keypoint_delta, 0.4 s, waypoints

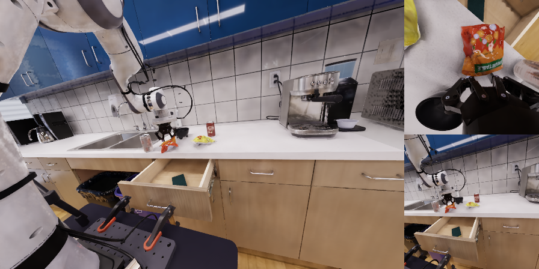R -263 259 737, 1 100 -3, -94 0 -35, 45. Camera 464, -4 30 95, 99 14 0

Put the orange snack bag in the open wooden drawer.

R503494479500500510493500504
